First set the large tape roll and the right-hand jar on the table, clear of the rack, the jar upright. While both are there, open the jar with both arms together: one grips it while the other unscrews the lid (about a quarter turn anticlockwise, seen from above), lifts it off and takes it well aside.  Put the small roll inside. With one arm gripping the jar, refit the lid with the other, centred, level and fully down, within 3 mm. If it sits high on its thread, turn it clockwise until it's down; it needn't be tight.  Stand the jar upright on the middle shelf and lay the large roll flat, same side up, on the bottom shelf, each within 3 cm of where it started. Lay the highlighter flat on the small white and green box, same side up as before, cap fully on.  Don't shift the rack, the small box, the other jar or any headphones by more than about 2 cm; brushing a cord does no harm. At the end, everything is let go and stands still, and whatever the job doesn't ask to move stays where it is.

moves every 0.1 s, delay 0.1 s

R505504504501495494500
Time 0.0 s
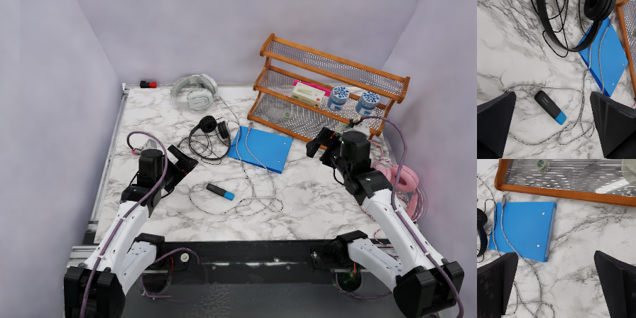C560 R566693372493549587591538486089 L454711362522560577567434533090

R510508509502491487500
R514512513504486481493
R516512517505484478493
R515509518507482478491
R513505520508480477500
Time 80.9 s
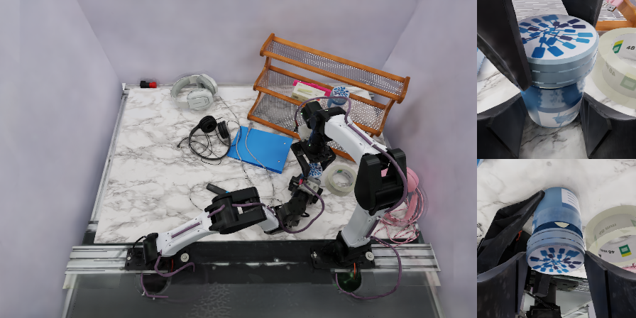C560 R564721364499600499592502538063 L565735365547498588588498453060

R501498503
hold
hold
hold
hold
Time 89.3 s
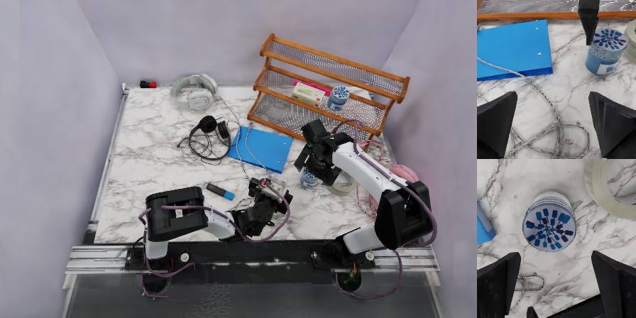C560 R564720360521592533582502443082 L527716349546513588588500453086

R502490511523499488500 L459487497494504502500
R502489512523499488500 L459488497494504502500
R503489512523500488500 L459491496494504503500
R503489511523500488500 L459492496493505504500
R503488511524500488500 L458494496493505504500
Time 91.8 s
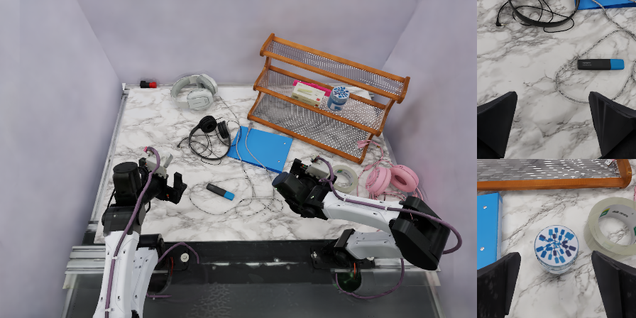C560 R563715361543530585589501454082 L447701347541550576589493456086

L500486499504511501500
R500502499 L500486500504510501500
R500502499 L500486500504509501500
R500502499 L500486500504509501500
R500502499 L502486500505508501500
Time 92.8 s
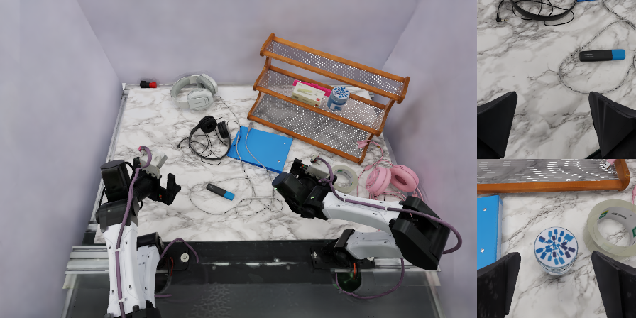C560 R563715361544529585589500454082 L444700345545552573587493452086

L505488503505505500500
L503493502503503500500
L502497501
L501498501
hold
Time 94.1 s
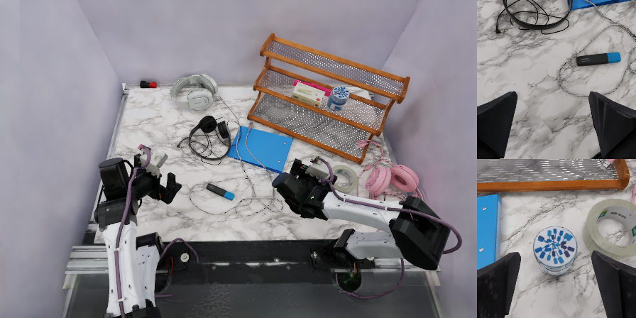C560 R563715361544529585589500454083 L445697346548549573585495447086

R502510505504500498500
R504517508508500496500
R504519510509500495500
R502511513511501495500
R499500516514502498500
R500496516514503499500
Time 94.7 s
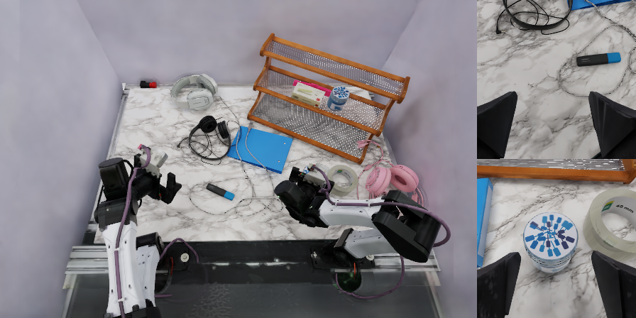C560 R564725361541525587591496458083 L445697346548549573585495447086

R502495513513504499500
R502489512511504501500
R502489510510504501496
R504491508509504501500
R505497506508504499500
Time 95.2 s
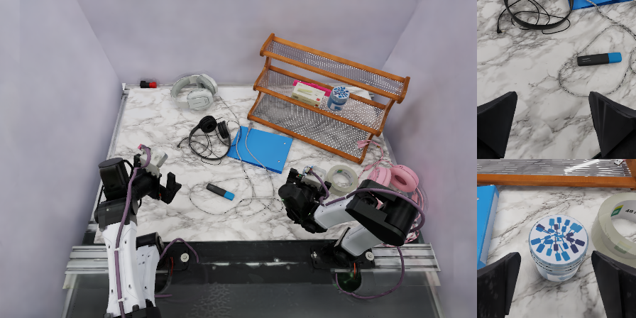C560 R564727364541516590591499459081 L445697346548549573585495448086

R507500505507504498500
R505495506507505500500
R504490506506504502500
R503488505506504503500
R504490504504504501500
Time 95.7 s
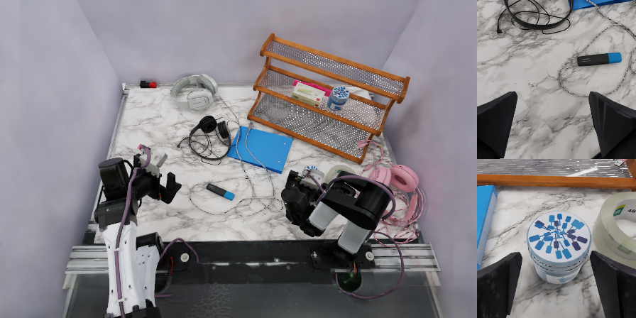C560 R564730365541512590591498459080 L445697346548549573585495448086

R505492503503504501500
R506494502502504500500
R505496501501503499500
R502497501
R500498501
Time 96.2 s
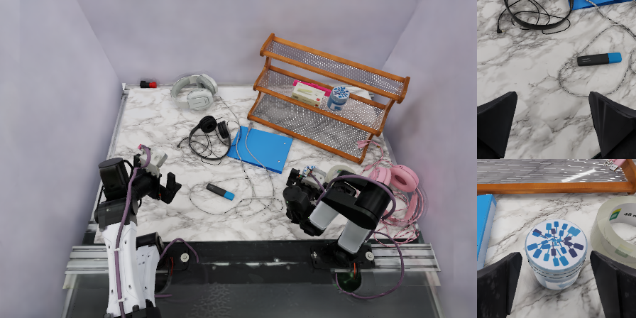C560 R565728365544510589590500456080 L445697346548549573585495448086

hold
hold
hold
hold
R499500501500500501460
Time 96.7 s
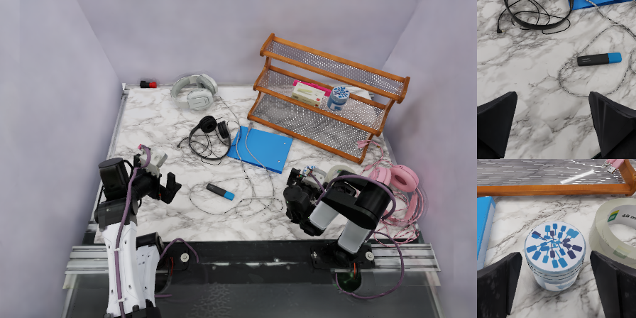C560 R566727365544510589589500455080 L445697346548549573585495448086

R499500501500500501460
R499500501500500501460
R499500501500500500460
R499500500500500500460
R499500500500500501460
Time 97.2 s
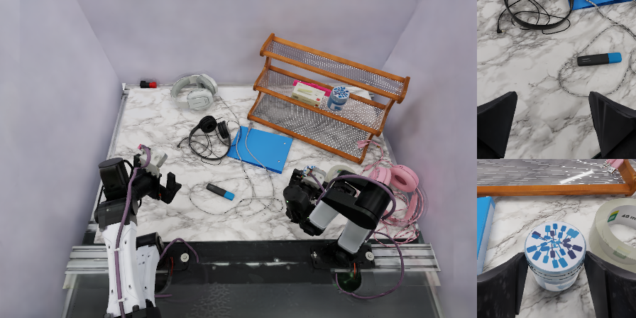C560 R566727366545510589589500455063 L445697346548549573585495448086

R499477500
R499455500501499500490
R502434502
R505430502
R515440505495500491490
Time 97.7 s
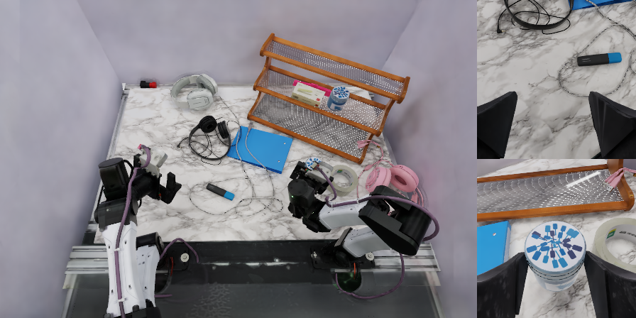C560 R565711367545507589589511455063 L445697346548549573585495448086

R522448508493499487490
R529454514492499486490
R532454518494497487490
R534452523496496489490
R533451526498495491490
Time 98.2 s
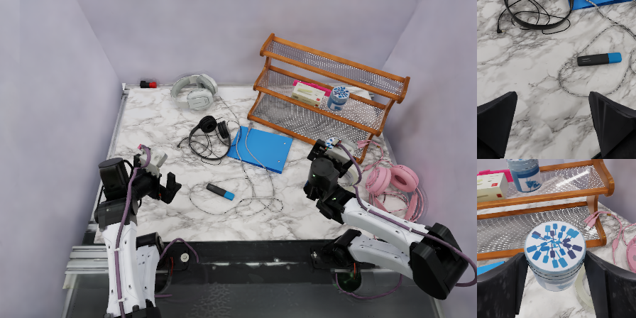C560 R577688371551505586585507448063 L445697346548549573585495448086

R532454530499494492490
R529456534500492493490
R523473538500491494490
R514488540499490495490
R505500538499489496490
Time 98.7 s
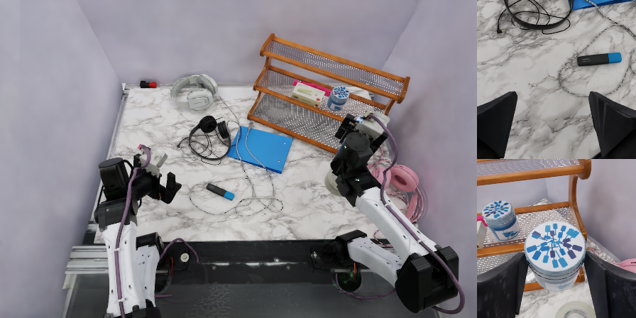C560 R596673380556503583583502444063 L445697346548549573585495448086

R498498530502490497490
R497489525506491499490
R497483523509493499490
R499483522510494499490
R499484520509495499490
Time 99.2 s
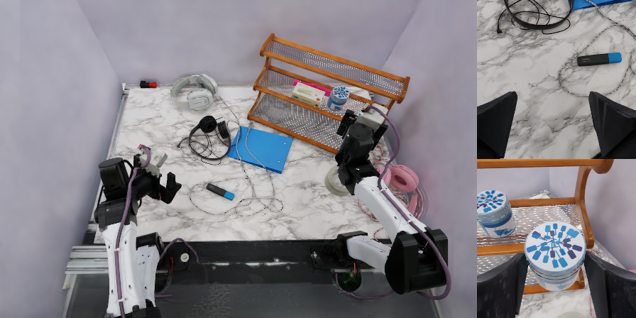C560 R599680388552509585585496448063 L445697346548549573585495448086

R498483518509495499490
R498482516509495499490
R499482516509496499490
R499483516509496499490
R499482515509496499490
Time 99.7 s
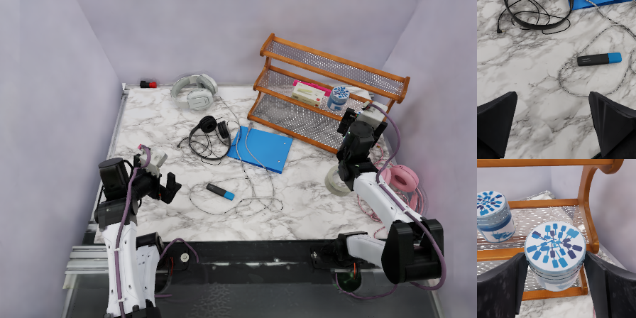C560 R601682392551509585586497449063 L445697346548549573585495448087

R497480513509496499490
R496478511509496499490
R495477510509496499490
R495478509509497499490
R496478509509497499490
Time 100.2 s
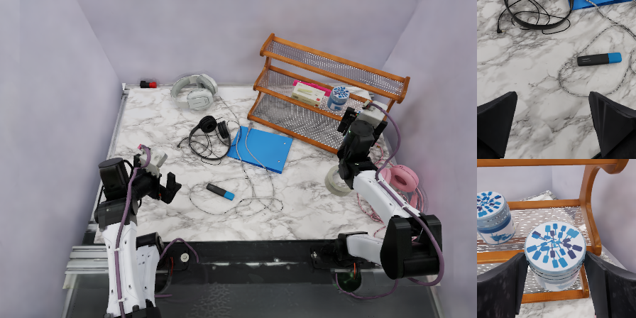C560 R601683393551509586586497449063 L445697346548549573585495448087

R496479509509497499490
R496480507508497499490
R497484505507498499490
R498489503505499499490
R499494501
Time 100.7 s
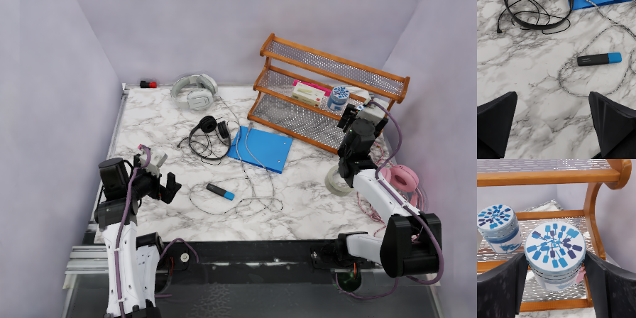C560 R600678395549503587587499451063 L445697346548549573585495448087

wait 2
R499503500
R499504500
R500504500
R500503499
R500503499
R499503499
R500503499
R501503499
R508505512497500501490
R515508524495500502490
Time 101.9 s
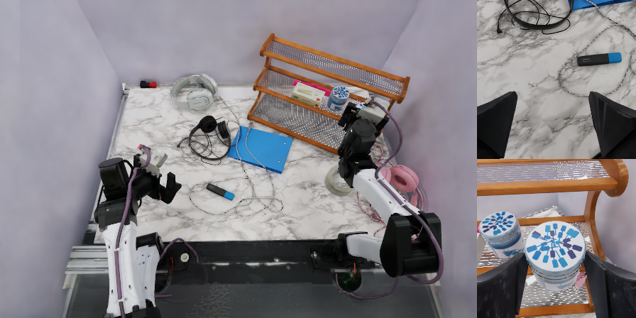C560 R600677396549500587587500451063 L445697346548549573585495448087

R521509536494500504490
R522508539494499505490
R513505527497498505490
R509505523498498504490
R508507520499498504490
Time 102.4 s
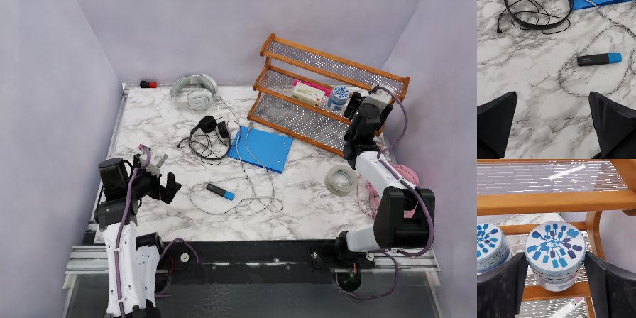C560 R608681407550508586587497450063 L445697346548549573585495448087

R509505521500499504490
R510507518501500503490
R508505514502500503490
R506502512503500503490
R506497511505500502490
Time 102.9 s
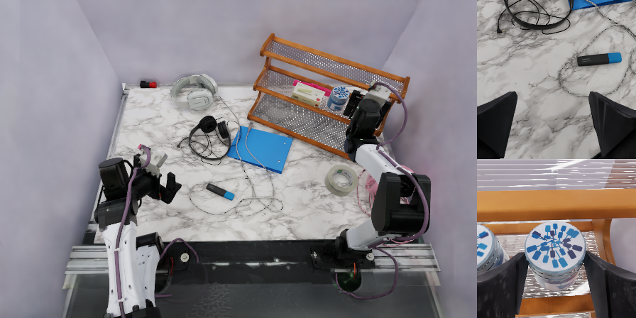C560 R610687413548513587588496452063 L445697346548549573585495448087

R506492510506501502490
R505495507505501502490
R504497506505501502490
R504500505504501502490
R504501504504501502490
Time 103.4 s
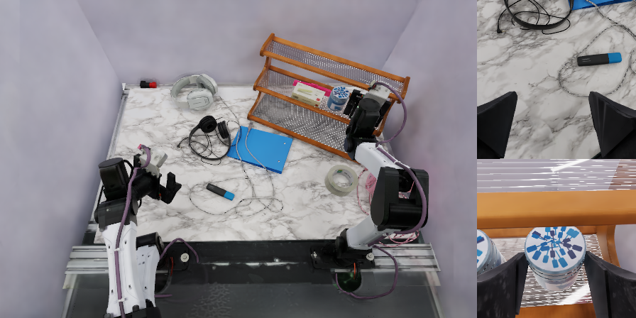C560 R611688415548512587588497452063 L445697346548549573585495448087

R503501503503501502490
R503501501503501502490
R503501501502500502515
R503501500502500502515
R503501500502501502514
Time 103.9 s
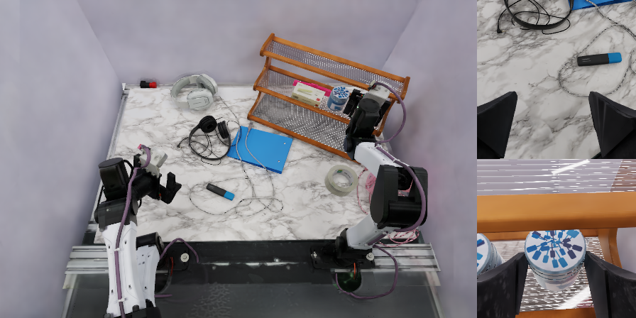C560 R612688416548510587588498452069 L445697346548549573585495448087

R502502500
R502504499
R502505499
R502506499
R501506499
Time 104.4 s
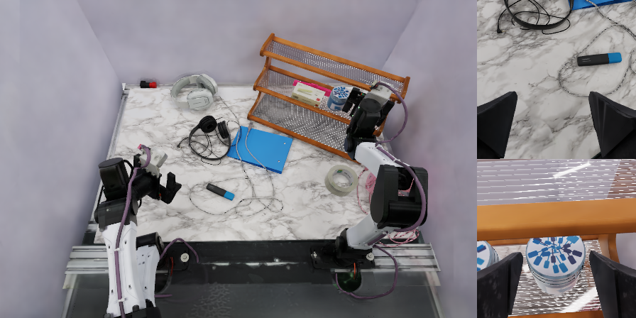C560 R612687417548509587588500452077 L445697346548549573585495448087

R500505499
R500504499
R500503499
R499503499
R499503499
R500502499
R500502499
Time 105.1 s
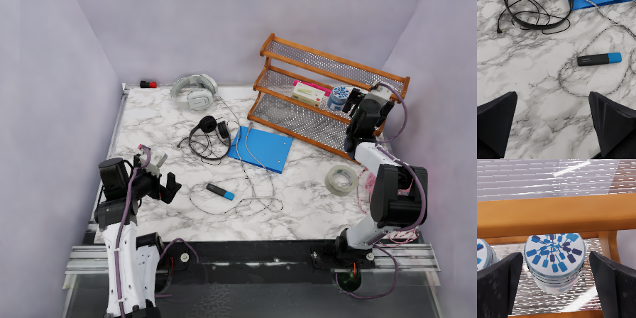C560 R612688417548509587587501451077 L445697346548549573585495448087

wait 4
R494499490
R488498481
R481496469
R476485462
R475479460504500500500
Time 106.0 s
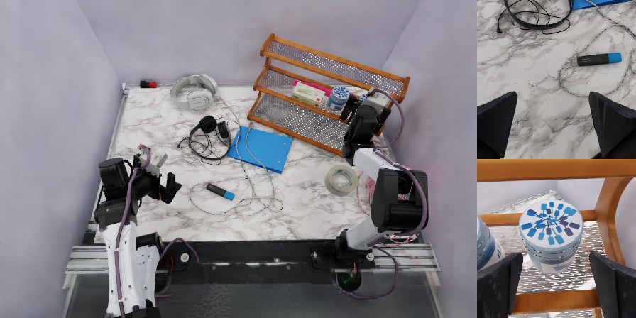C560 R609692411548513587588499452077 L445697346548549573585495448087

R477484459502500500500
R479492459499500500500
R479499459497500499500
R478509461492497497495
R479517462487494496495
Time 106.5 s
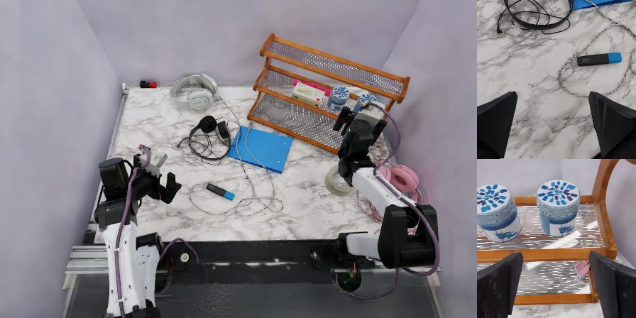C560 R599687396545511589589499455077 L445697346548549573585495448087

R486518472487494495500
R487523474484492494495
R485528475482489492500
R480533472479485491493
R477533470478483490500
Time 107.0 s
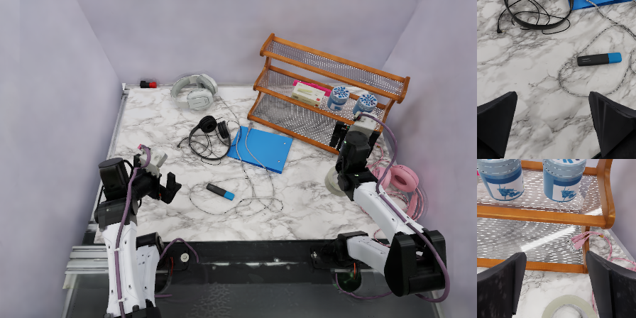C560 R594694385539522589592490463069 L445697346548549573585495448087

R476532470477482490493
R476534470477482489495
R477536469476482489492
R478537468476482489495
R480534469477483490492
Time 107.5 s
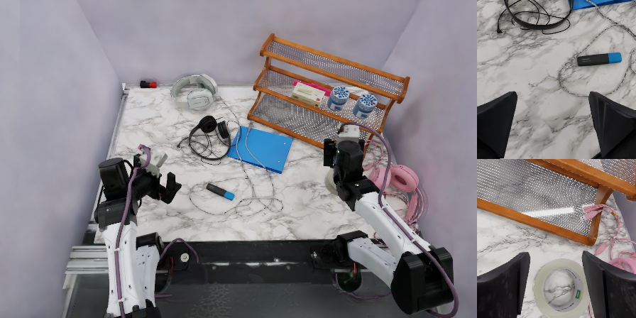C560 R586704375524540588596475485059 L445697346548549573585495448087

R483530472480484491495
R486526475483486492500
R491518482488490494500
R492514485490491495500
R492511487492492496500
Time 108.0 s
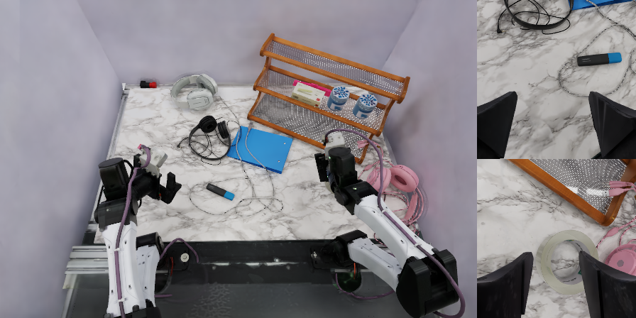C560 R581713367515556581594467505053 L445697346548549573585495448087

R492510488492492496500
R492509488493492496500
R493508489493493496500
R493508490494493496500
R493508490494494496500
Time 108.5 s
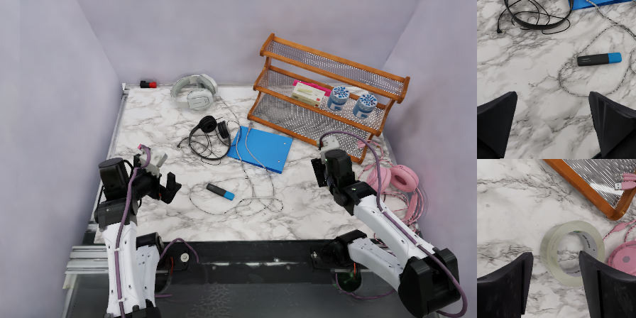C560 R579716363512562578593465513053 L445697346548549573585495448087

R494507492495494497500
R496505493496495497500
R498504495497496497500
R499503496497497498500
R498502496498497498500
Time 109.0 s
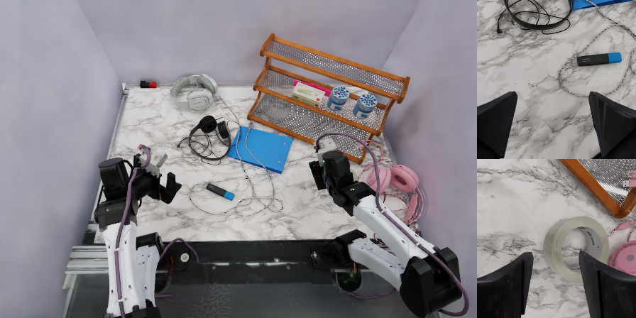C560 R578718362511564576592464517053 L445697346548549573585495448087

R498502497498497498500
R498501497498497498500
hold
hold
hold
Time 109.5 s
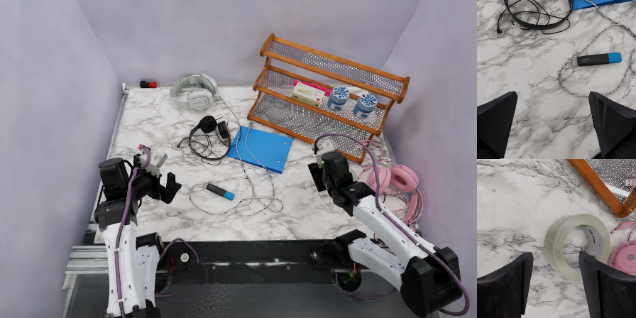C560 R577719361510566575590463520053 L445697346548549573585495448087

R499498501
R500498502
R500498502
R500498502
R500498502
R500498502
R504506503501501501495
R508515504501500501495
R510523504
R511526503
